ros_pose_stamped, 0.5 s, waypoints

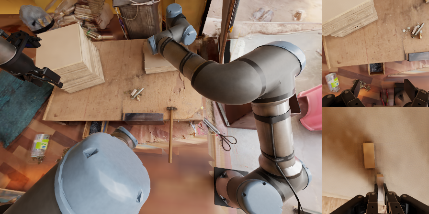R 722 52 53, 0 0 -100, 42 -91 0, 14. L 297 502 331, -1 0 -100, 2 -100 0, 88. Camera 81 -4 767, 36 11 -93, 13 -99 -7
right_pose: {position: {x: 0.7217, y: 0.0523, z: 0.0535}, orientation: {x: -0.977, y: -0.215, z: -0.002, w: 0.001}}
right_gripper: {position: 0.0137}
left_pose: {position: {x: 0.2972, y: 0.5021, z: 0.3314}, orientation: {x: 1.000, y: 0.009, z: -0.003, w: 0.000}}
left_gripper: {position: 0.0876}

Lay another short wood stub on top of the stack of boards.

right_pose: {position: {x: 0.7222, y: 0.0516, z: 0.0487}, orientation: {x: -0.976, y: -0.217, z: -0.001, w: 0.001}}
right_gripper: {position: 0.0257}
left_pose: {position: {x: 0.2968, y: 0.5027, z: 0.3314}, orientation: {x: 1.000, y: 0.009, z: -0.004, w: 0.001}}
